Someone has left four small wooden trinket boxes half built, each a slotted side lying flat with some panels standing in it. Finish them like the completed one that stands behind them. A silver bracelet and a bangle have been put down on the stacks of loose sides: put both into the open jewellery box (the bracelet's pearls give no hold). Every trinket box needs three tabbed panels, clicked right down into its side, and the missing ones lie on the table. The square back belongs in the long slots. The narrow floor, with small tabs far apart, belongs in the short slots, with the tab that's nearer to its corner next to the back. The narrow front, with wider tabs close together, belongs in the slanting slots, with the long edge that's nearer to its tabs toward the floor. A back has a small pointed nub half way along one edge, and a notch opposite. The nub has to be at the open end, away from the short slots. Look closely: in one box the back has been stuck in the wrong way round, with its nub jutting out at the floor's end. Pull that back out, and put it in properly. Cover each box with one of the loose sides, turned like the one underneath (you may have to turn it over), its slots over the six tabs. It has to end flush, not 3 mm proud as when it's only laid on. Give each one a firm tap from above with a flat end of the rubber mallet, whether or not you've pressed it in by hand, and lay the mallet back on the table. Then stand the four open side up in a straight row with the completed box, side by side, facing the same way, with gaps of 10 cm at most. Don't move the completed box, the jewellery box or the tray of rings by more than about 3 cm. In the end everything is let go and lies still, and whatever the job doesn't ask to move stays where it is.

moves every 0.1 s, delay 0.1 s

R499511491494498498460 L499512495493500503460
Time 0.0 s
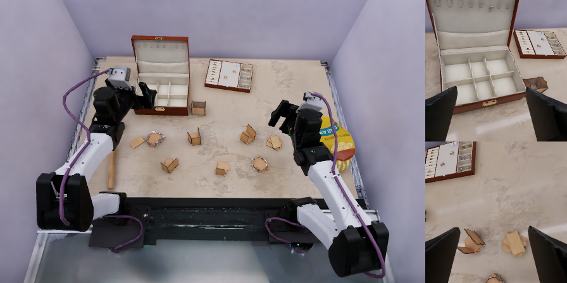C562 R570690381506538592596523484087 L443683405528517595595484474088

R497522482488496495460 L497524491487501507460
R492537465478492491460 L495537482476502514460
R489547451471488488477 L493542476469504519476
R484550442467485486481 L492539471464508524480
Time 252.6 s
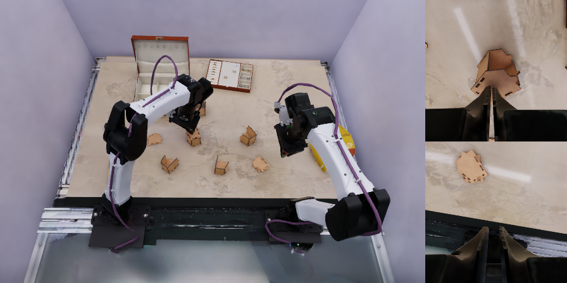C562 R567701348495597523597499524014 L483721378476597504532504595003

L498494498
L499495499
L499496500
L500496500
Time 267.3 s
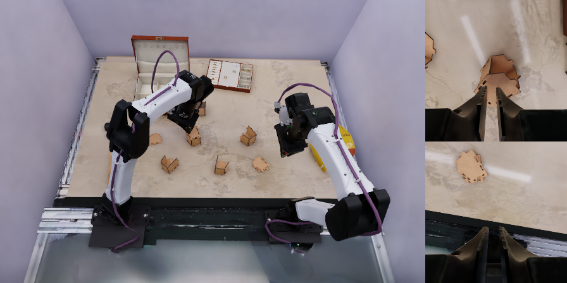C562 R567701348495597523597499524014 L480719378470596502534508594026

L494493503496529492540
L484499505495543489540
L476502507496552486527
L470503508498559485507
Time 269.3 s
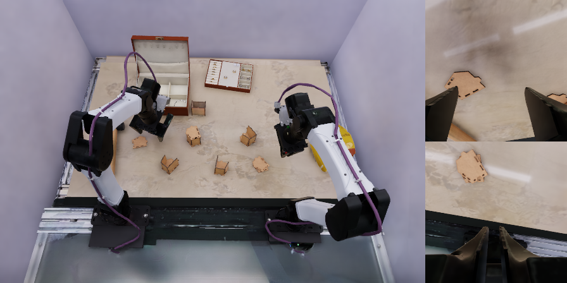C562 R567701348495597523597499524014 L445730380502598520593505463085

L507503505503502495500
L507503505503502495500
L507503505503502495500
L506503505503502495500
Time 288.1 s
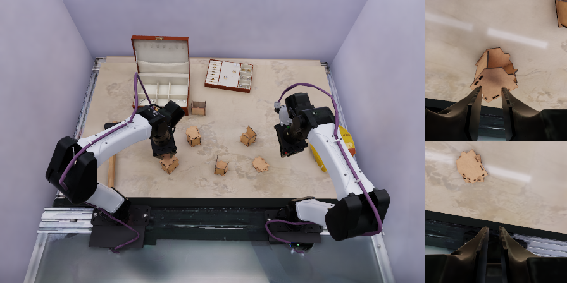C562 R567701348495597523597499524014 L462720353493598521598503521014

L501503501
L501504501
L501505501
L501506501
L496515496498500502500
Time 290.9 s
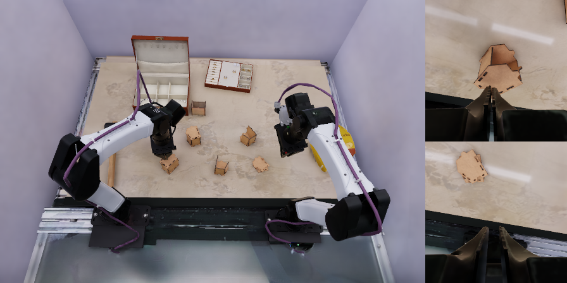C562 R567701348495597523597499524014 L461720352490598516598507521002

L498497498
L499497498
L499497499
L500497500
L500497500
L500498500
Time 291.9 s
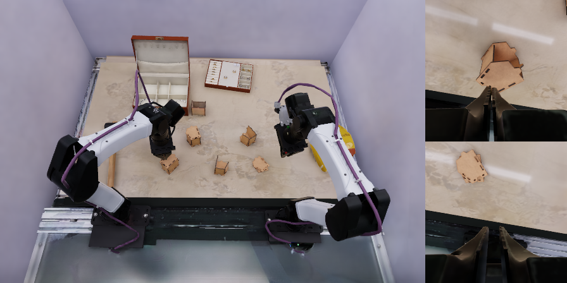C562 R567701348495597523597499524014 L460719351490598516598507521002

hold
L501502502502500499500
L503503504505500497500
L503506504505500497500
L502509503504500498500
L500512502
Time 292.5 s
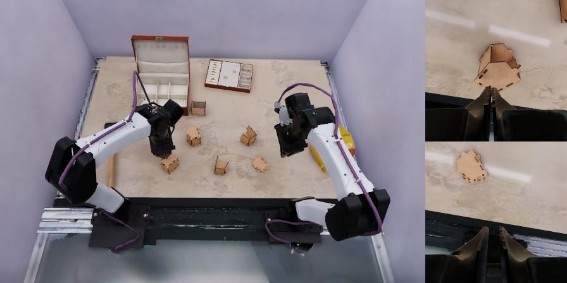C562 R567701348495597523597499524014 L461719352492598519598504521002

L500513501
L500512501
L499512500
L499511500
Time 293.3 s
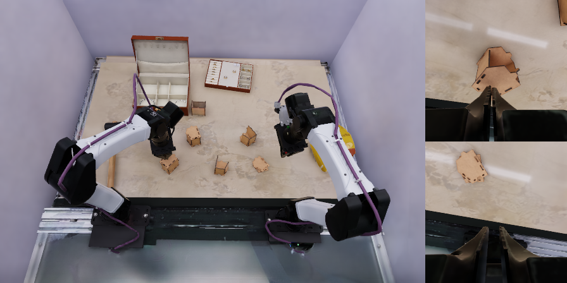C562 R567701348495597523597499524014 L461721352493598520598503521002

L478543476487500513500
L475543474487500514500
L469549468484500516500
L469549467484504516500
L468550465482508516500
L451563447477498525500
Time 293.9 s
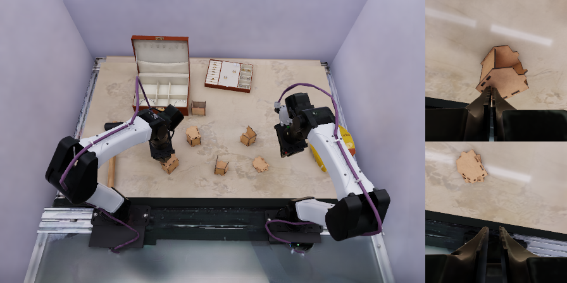C562 R567701348495597523597499524014 L460723351491598518598505521002

L433576430472488533500
L500500500500500500500
L500500500500500500500
L498504497
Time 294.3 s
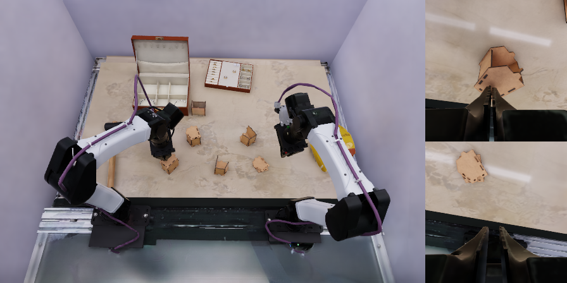C562 R567701348495597523597499524014 L461722352492598520598504518002

L498504498
L498500497
L498496498
L499492498
L500489499
L501490500
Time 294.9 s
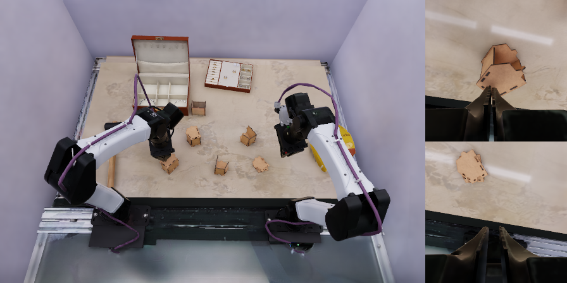C562 R567701348495597523597499524014 L460721351492598519598505518002

L500492499
L499495499
L499496499
L500497500
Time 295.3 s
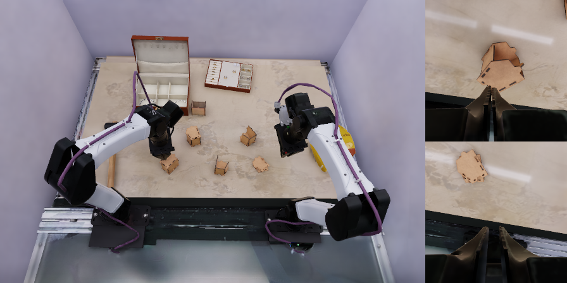C562 R567701348495597523597499524014 L460719351491598518598505518002

L501498500
L501498501
L501498501
L501498501
hold
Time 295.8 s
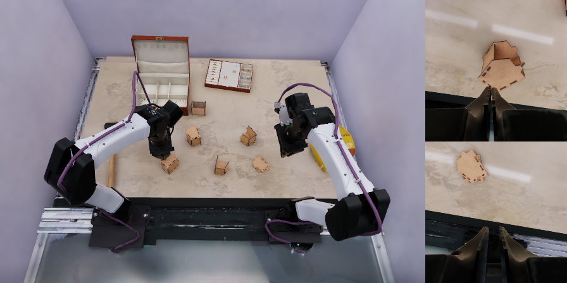C562 R567701348495597523597499524014 L460718351491598518598505518002

hold
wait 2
L499494499499501500500
L499488498499503501500
L509487508499510500500
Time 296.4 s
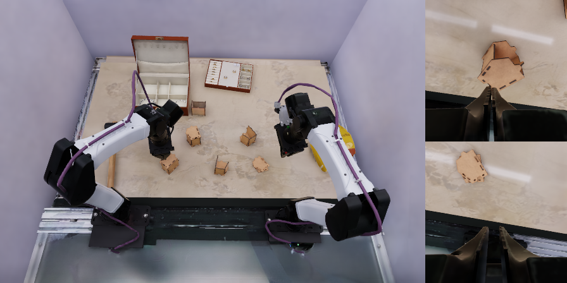C562 R567701348495597523597499524014 L460717351491598518598505518002

L518490517500518499500
L531495531499529499500
L541502539497537500500
L550505545497542500500
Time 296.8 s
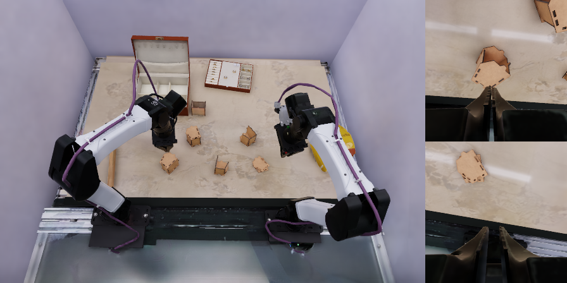C562 R567701348495597523597499524014 L465712358495598522600504505002

L554505547497544499500
L551503544499540498500
L546503540500535498500
L534512528500525499500
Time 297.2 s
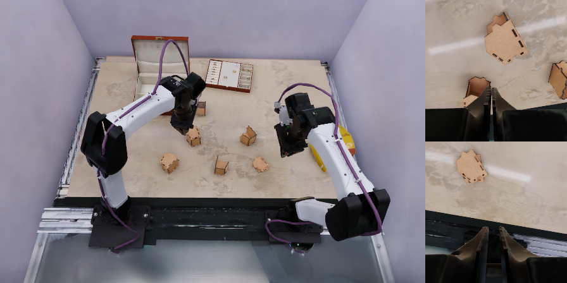C562 R567701348495597523597499524014 L480711376504597522596503470002

L527521519500518499500
L516527507498511500500
L513527503498507499500
L510523500499505499500
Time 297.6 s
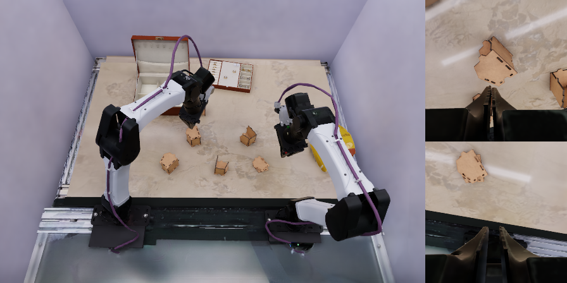C562 R567701348495597523597499524014 L486714382506597522590504457002

L507521497498504499500
L506521495497504500500
L505518495497504500500
L506516496497504500500
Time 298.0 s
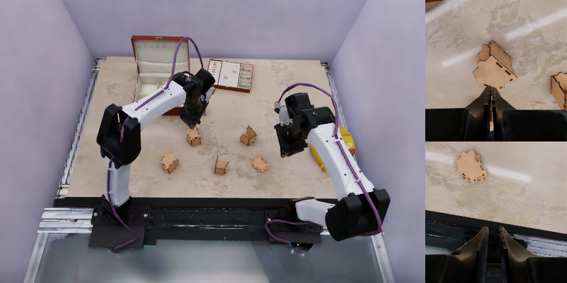C562 R567701348495597523597499524014 L486715383507597523590504457002

L506516496497504500500
L506516496497504500500
L506516496497504500500
L505515496497503500500
L504512496
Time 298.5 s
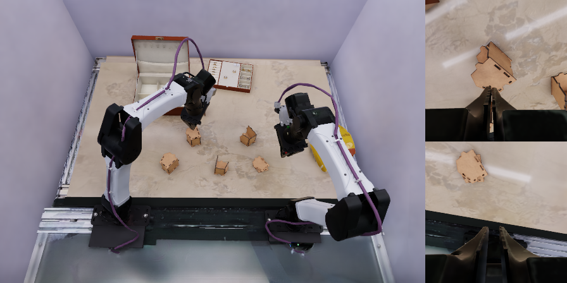C562 R567701348495597523597499524014 L487717382507597521589503455002

L503505498
hold
L501498501
hold
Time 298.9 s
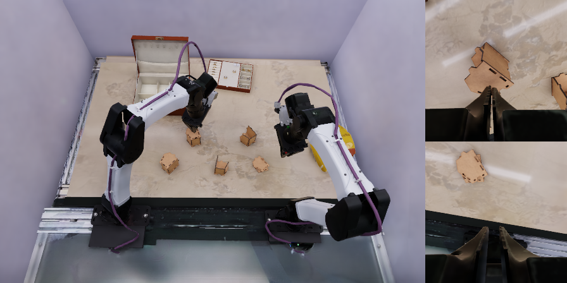C562 R567701348495597523597499524014 L488720381508598520588502453002

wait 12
L503500500
L506502500
L506503500
L505504501
L503506501
L502506502
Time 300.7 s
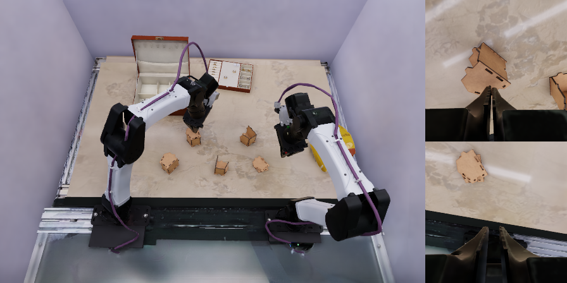C562 R567701348495597523597499524014 L489720381508598520588502452002

L502507502
L502508502
L497523496497499503500
L491538490492499507500
L484554481488499511500
L478563474484499514500
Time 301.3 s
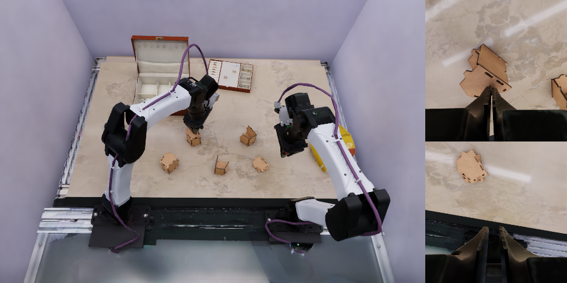C562 R567701348495597523597499524014 L489723381507598518588503452002

L474567470483499516500
L469576464480499518500
L470574465480499518500
L471570466481499517500
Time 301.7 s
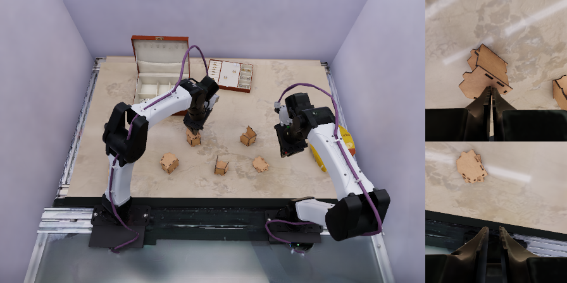C562 R567701348495597523597499524014 L489723380507598518588503452002

L471570466481499517500
L471570466481499517500
L471570466481499517500
L471570466481499517500
L471570466481499517500
L470570466481499517500
L467576462479499519500
L463582458477499520500
L462585455475503521500
L460588452473507521500
L438613429465497532500
L416638406458487544500
L500500500500500500500
L500500500500500500500
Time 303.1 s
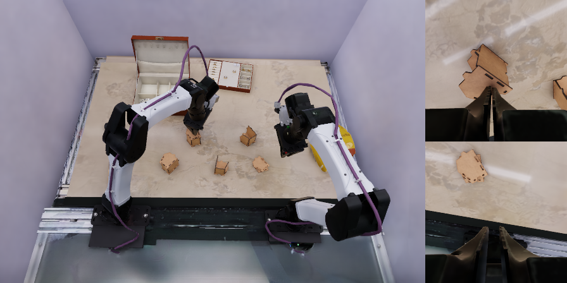C562 R567701348495597523597499524014 L488724380506598518589503454002

L499497499
L496504496497502502500
L496504495497502503500
L496500495497502503500
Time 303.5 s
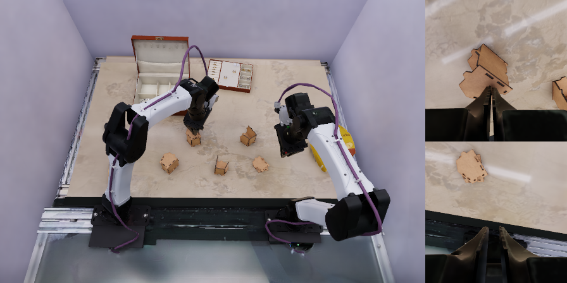C562 R567701348495597523597499524014 L488723380506598518589503454002

L496496496497502503500
L497493496497501503500
L498491498498501502500
L498493497498501502500
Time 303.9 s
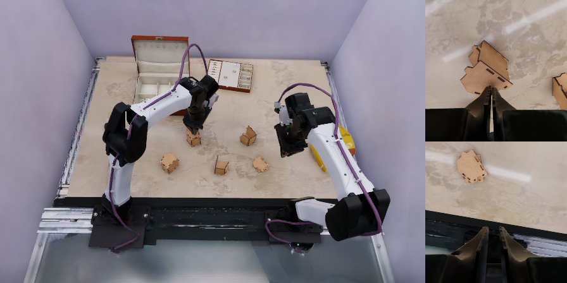C562 R567701348495597523597499524014 L488721380505598517589503454002

L498496497498501502500
L498499497498501502500
L498500497
L498501498
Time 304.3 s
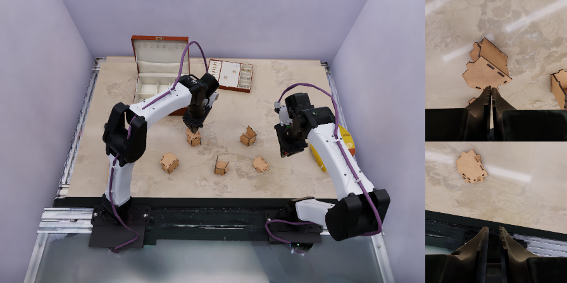C562 R567701348495597523597499524014 L488720380505599516589503454002

L499502498
L499502499
hold
hold
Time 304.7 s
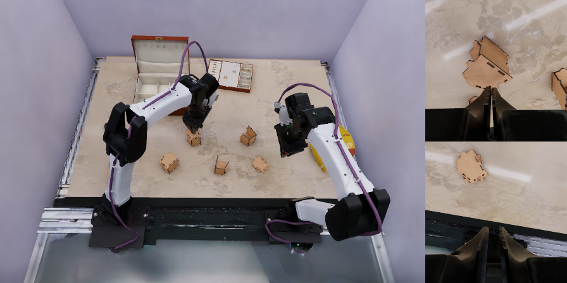C562 R567701348495597523597499524014 L487720379504599515588504453002

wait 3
L502498504503500497500
L504497507505500494500
L504500507505500494500
L503502506504500495500
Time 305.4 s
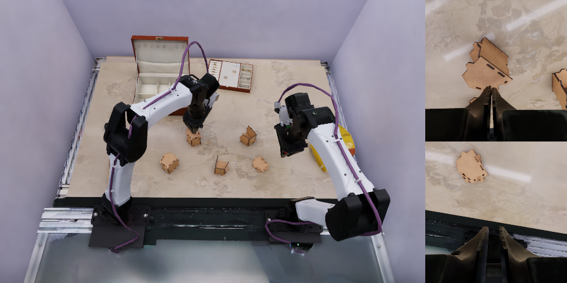C562 R567701348495597523597499524014 L488720380505599516588504452002

L501501504504499496500
L500500504504499497500
L499500502503499497500
L499499502503499497500
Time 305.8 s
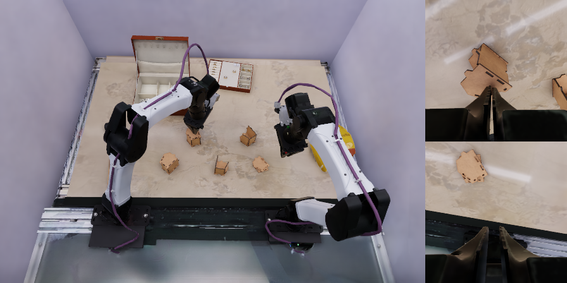C562 R567701348495597523597499524014 L489722381506598517588503452002

L499499502502499497500
L499499502502499497500
L494513496498499501500
L488527489494499504500
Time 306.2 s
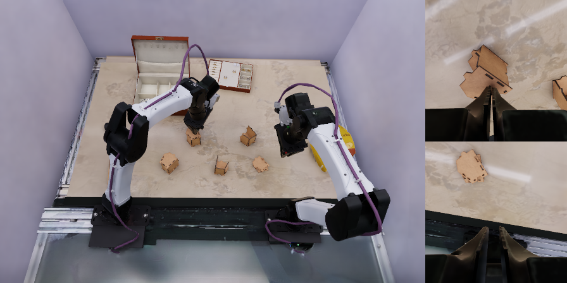C562 R567701348495597523597499524014 L489723381506598518588503452002

L480545479489499509500
L472562470484499514500
L466573463480499517500
L459585455475499521500
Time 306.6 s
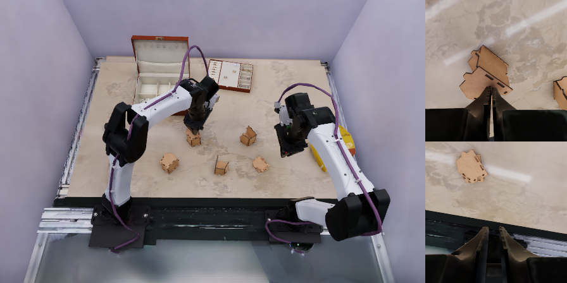C562 R567701348495597523597499524014 L489724381507598518588503452002

L459585452474503520500
L500500500500500500500
L500500500
L500496501
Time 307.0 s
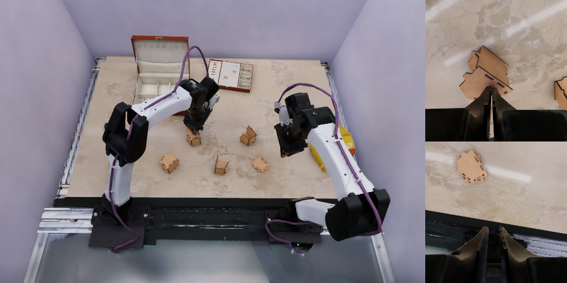C562 R567701348495597523597499524014 L489724381507598518587503452002

hold
hold
L499498499
L499493499
L499490500
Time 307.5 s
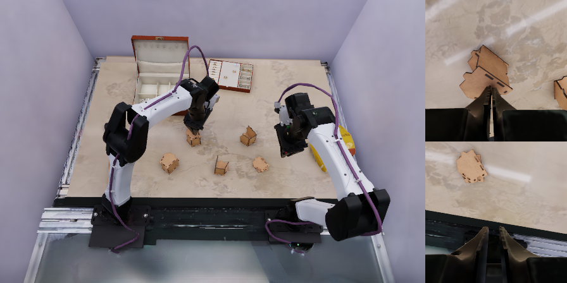C562 R567701348495597523597499524014 L488724381506598518587503452002

L500487500
L500490500
L499492499
L499495498
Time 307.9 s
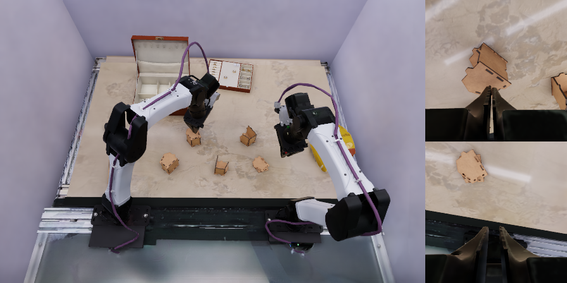C562 R567701348495597523597499524014 L489720381506598518587503452002

L499497498
L499498499
hold
hold
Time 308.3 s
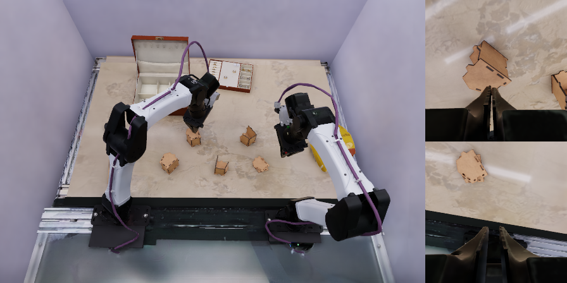C562 R567701348495597523597499524014 L488720381506598517587503452002

hold
R496505510506507500540 L499494499
R493510520511515501540 L498490497499500500500
R484526528517524502540 L499487499500500500500
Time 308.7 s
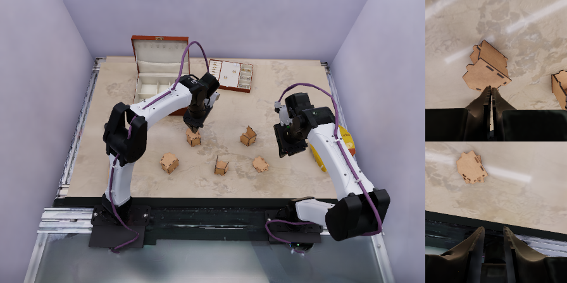C562 R566702348495597525598499522038 L488720380505598517587504452002

R478538533522531503531 L501486501501500499500
R474545530521532503526 L501490501
R475543528520531503514 L500495500
R480535524517526502500 L499496499
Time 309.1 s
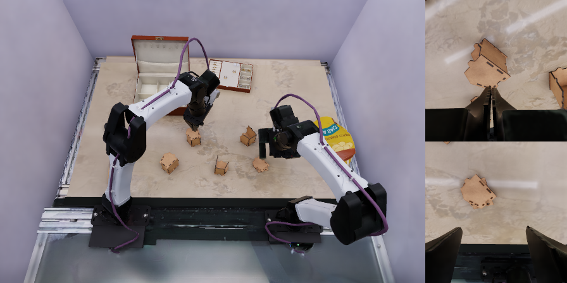C562 R560715351501594535600498502082 L489717381506598517587503452002

R484531519513521501500 L500497500
R489525513509516500500 L500497500
R493520509507512499500 L500497500
R497515506505508499500 L500497500
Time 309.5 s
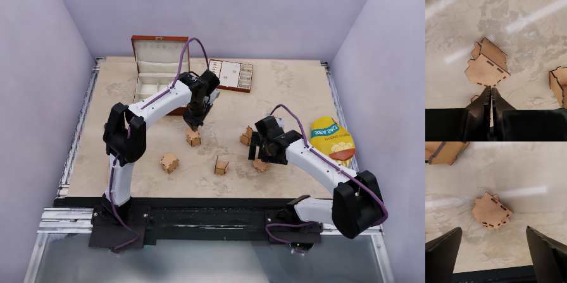C562 R555725354507591542599499486082 L488717381505598517587504452002

R499512503503506498500 L500497500
R501509502502504498500 L500497500
R502506502502503498500 L500497500
R503505502502503497500 L500497500
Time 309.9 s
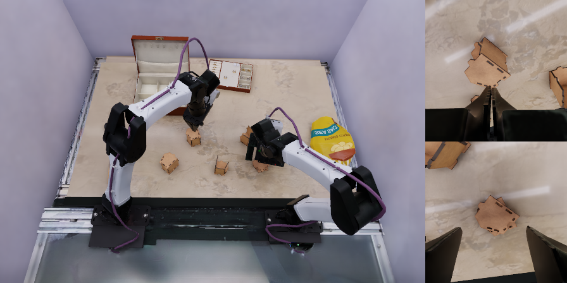C562 R553727354507590543598500483082 L488717381505598517587504452002

R504505502502502497500 L500497500
R504504502502502497500 L500498500
R504504501502502497500 L500498500
R503504501501502498500 L500498500
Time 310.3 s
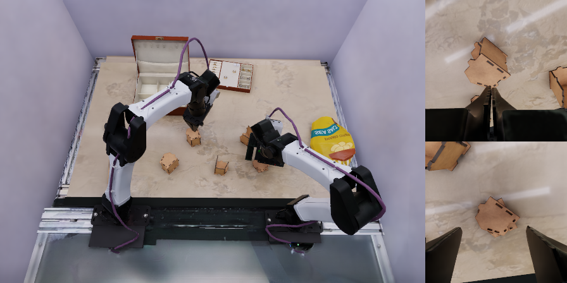C562 R553728354508590544598500482082 L488717381505598517587504452002

R502502501 L500498500
L500498500
L500498500
hold
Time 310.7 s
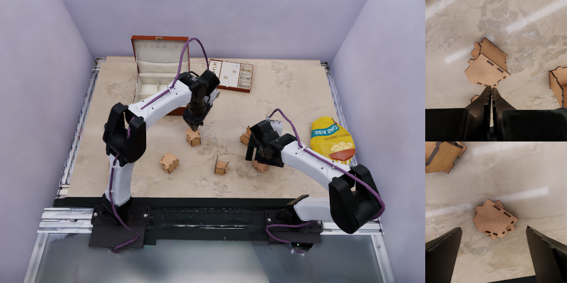C562 R554728355510589544598498481082 L488716381506598517587503452002

hold
hold
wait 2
R499505501501500501500
R497510503502499502500
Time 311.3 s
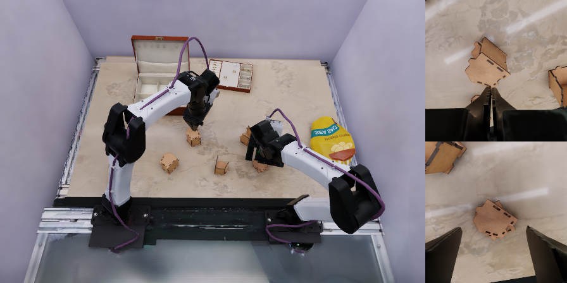C562 R554728355510589545598498480082 L488716381506598518587503452002

R497513502
R497513502
R497508503
R497506504
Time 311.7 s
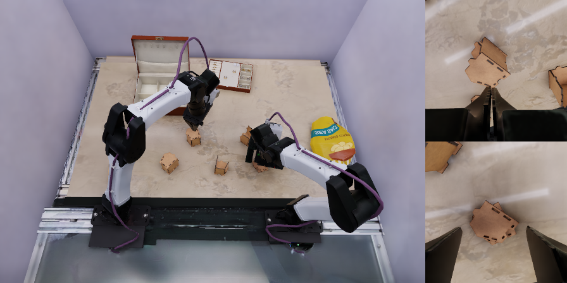C562 R554732354510589545598499480082 L488716381506598518587503452002

R497505504
R497507502
R498509500
R499508499499499500500
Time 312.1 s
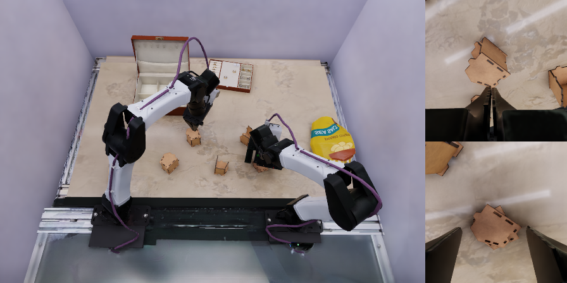C562 R554734355510588546598500480082 L488716381506598518587503452002

R499507500
R499504501
R499502500
hold
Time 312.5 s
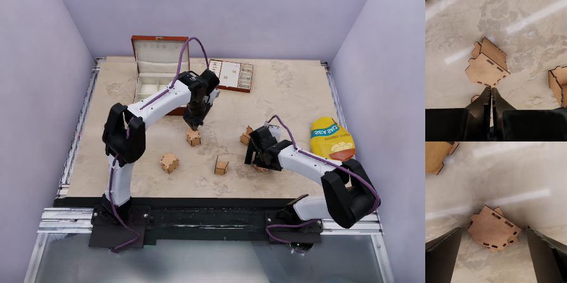C562 R554736354510589545598499480082 L488716381506598518587503452002

R498501500
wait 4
R499501500500499500460
R499501500500499500460
R499501500500499500460
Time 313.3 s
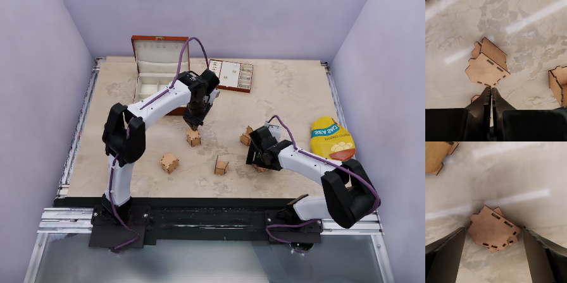C562 R554736355510588545598499480070 L488716381506598518587503452002

R499501500500499500460
R499501500500499500460
R499501500500499500460
hold
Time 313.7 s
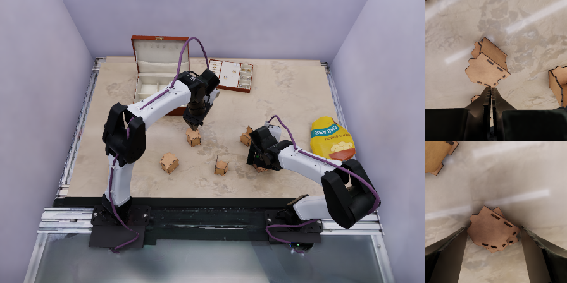C562 R554736355510588545598499480068 L488716381506598518587503452002

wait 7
R500495496497500500490 L511495501501503491540
R500488491495500500490 L521490501503507482540
R492475493497503510490 L531472498508514466540
R483461496499505519490 L539452497513519452540
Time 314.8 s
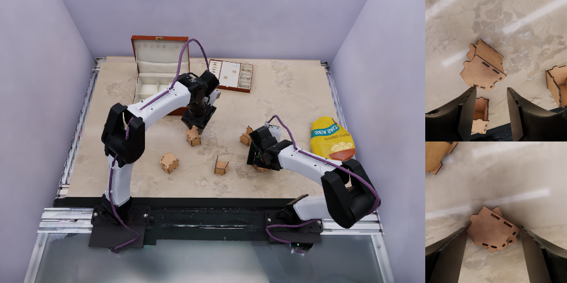C562 R554736354510589544598498480068 L490717379512598517586498449042

R471448504505509534490 L539434495519524444540
R464441511509513544490 L537424497524527440526
R461436510509514552490 L533427495528531443505
R459433509509513557490 L531431490530534447500
